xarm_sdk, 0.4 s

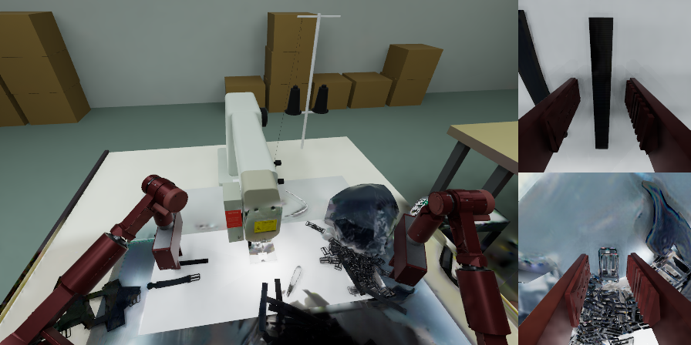R 549 -406 35, 10 -5 -99, -92 37 -11, 31. L 593 240 22, 1 0 -100, 99 13 1, 37. Base. Camera 139 0 689, 81 -1 -59, -1 -100 1
right.set_servo_cartesian([549.5, -406.0, 35.0, -173.5, -0.4, -111.9])
right.set_gripper_position(283)
left.set_servo_cartesian([592.8, 239.8, 21.7, 179.5, 0.1, 97.6])
left.set_gripper_position(346)
base.move(0.0, 0.0, 0.0)

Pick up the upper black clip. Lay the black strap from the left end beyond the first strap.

right.set_servo_cartesian([550.6, -406.6, 34.6, -173.3, -0.3, -112.3])
right.set_gripper_position(284)
left.set_servo_cartesian([592.7, 240.5, 24.5, 179.6, -0.1, 97.7])
left.set_gripper_position(347)
